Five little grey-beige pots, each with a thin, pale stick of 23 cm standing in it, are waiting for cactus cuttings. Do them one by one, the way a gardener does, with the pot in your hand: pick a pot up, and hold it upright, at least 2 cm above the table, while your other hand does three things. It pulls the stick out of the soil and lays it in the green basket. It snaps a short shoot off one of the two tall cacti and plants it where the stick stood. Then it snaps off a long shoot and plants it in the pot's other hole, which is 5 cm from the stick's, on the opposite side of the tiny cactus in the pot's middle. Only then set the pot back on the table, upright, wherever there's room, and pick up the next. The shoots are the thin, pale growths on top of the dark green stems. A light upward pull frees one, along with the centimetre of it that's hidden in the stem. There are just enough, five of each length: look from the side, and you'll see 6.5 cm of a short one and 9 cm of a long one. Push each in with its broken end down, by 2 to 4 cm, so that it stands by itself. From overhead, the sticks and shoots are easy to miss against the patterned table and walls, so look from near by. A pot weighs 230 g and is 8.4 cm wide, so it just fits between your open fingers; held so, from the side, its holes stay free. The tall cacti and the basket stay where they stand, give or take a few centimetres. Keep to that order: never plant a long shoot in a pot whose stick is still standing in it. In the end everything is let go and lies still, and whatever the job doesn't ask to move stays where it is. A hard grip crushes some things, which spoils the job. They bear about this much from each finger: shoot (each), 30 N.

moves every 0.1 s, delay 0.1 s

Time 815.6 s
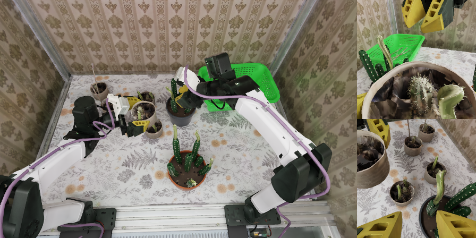C557 R502637364427559533532488594032 L475645351593510536537500407082

R507502502509492505507
R508504501508493504500
R507504501507493504500
R505504498506493504500
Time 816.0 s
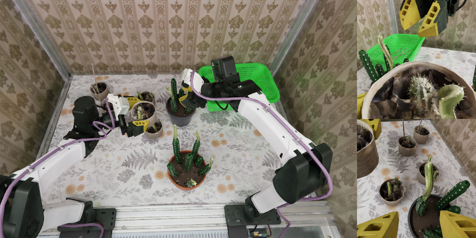C557 R506641368425555536530480593039 L475645351593510536537500407082

R504502496505493504500
R504502496504494504500
R503502495504494503500
R503503495504494503500
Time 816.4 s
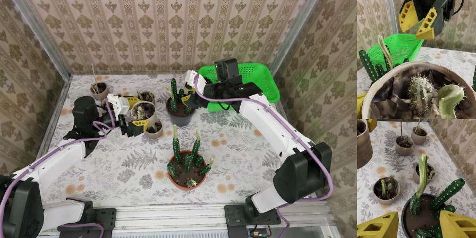C557 R508642370424553537528476593039 L475645351593510536537500407082

R503502494503494503500
R501501493502495503500
R500499492501495503500
R498500491500495503500
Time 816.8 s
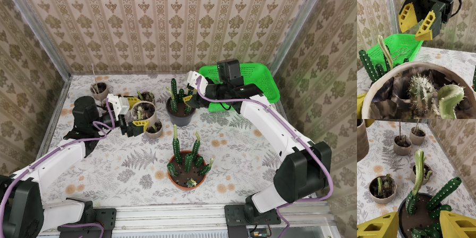C557 R509643371423551538527472592039 L475645351593510536537500407082

R499500490499496503500
R499500490499496503500
R499501490498496503500
R499500492499497502500
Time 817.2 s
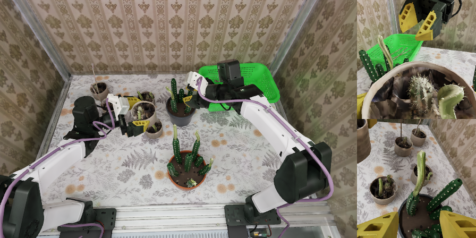C557 R509643371422550537526472592039 L475645351593510536537500407082

R499500495
R500500497
hold
hold
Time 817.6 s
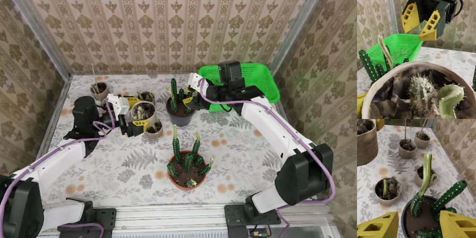C557 R509643369420549535524474593039 L475645351593510536537500407082

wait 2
R490501509500501500500
R480500517500503500500
R471501522
R468502526500504500500
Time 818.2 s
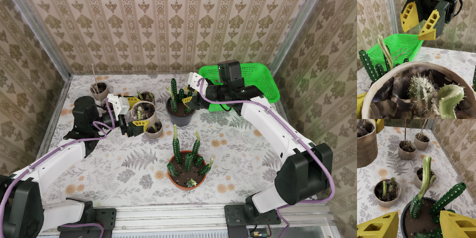C557 R507642369420548535524473593039 L475645351593510536537500407082

R473504525500504500500
R479503522499505499500
R481502521500504499500
R481501518500504499500
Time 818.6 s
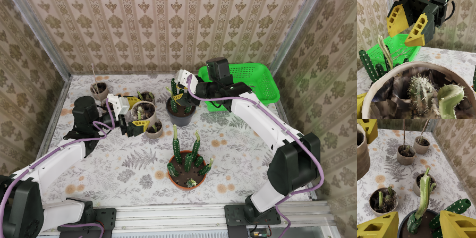C557 R499643373419548534524473593039 L475645351593510536537500407082

R486503515499504499500
R487505514499504499500
R487505514499503499500
R485505514
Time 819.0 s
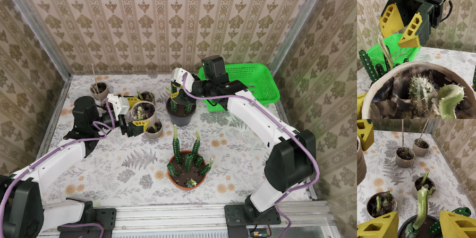C557 R496643374419548535524473593039 L475645351593510536537500407082

R484505514
R485505514
R488504513499503499495
R490504512499503499495
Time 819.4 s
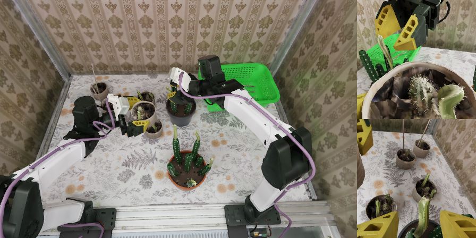C557 R494643375419548534523473593039 L475645351593510536537500407082

R492504511499503499490
R493504511499503499490
R493505511499503499490
R493505511499503499490
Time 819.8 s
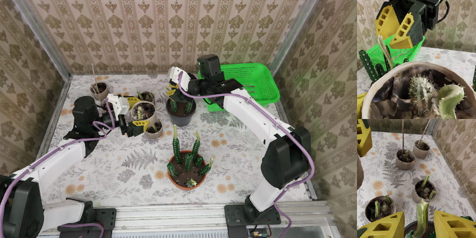C557 R493643376419548534523473593025 L475645351593510536537500407082

R494506508499503499490
R497504505499502499490
R499500503500501500492
R500498502
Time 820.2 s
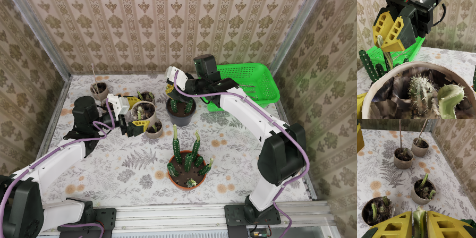C557 R492645377420549535525474593012 L475645351593510536537500407082

R500498501
R500498501
R500498501
R500498501
R500498501
R500498501
R500498500
R500498500
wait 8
R500494500
R500490500
R500483499
R500479498
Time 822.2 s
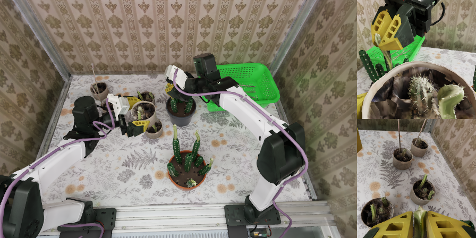C557 R491643378420548535525473593011 L475645351593510536537500407082

R501482497
R503492493495500497500
R501494489492500496500
R498493486491501496500
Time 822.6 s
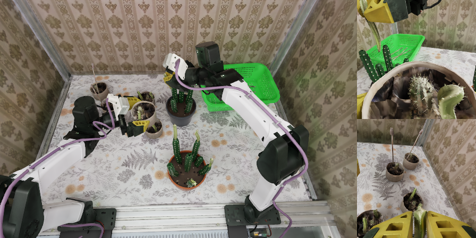C557 R490630380418542539526467591011 L475645351593510536537500407082

R489495478490503498500
R481500470489505499500
R479505468488506499500
R482498467490508500500
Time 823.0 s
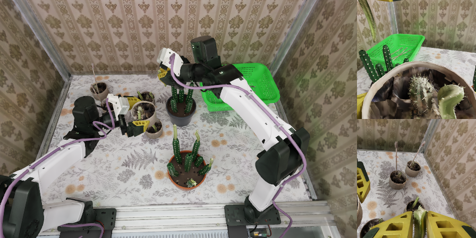C557 R484623375417541538526468591011 L475645351593510536537500407082

R486490467492510502500
R489485468493511503500
R489485470494511503500
R492489476495511503500
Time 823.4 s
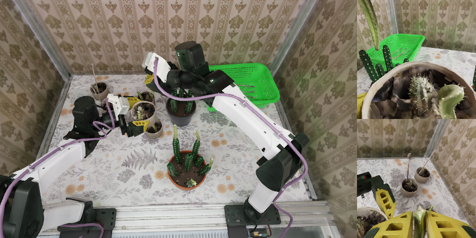C557 R476620366417541538528472592011 L475645351593510536537500407082

R494492481496511502500
R497491485497510502500
R501490488498509502500
R505493492498508502500
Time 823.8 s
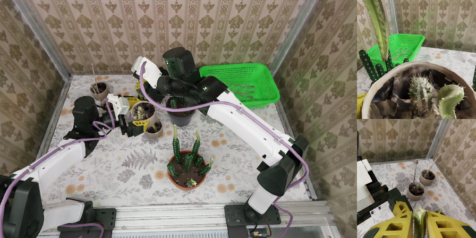C557 R470618358418541540533476591011 L475645351593510536537500407082

R507496495499507503500
R508499495500506502500
R507503494500505502500
R506508493499504501500
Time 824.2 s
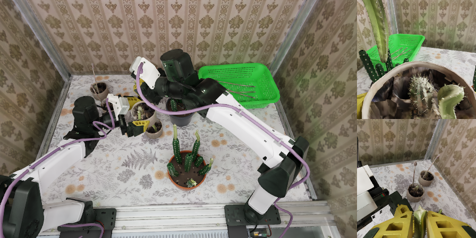C557 R469617358419539543537477590011 L475645351593510536537500407082

R506511494498504501500
R506510494498504501500
R507506494499504501500
R507501494499503501500
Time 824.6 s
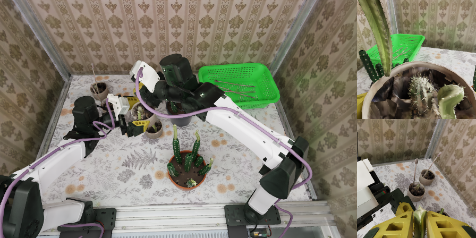C557 R469620358419539543537477590011 L475645351593510536537500407082

R508499494499503501500
R508499494499503500500
R509500494499503500500
R509500494499503500500
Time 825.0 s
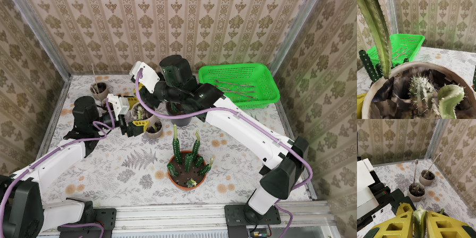C557 R468620357419539544537477590011 L475645351593510536537500407082

R507500495499503500500
R504502497
R501505500
R500507501
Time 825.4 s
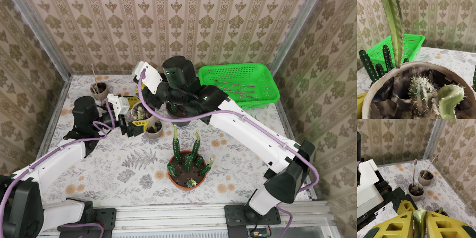C557 R470619356419538545540477589011 L475645351593510536537500407082

R500504501
R499503501
R499502501
R499502500
R499502500
R499502500
R499502501
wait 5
R499507500499500499500
R499511501498499498500
R498514500498499497500
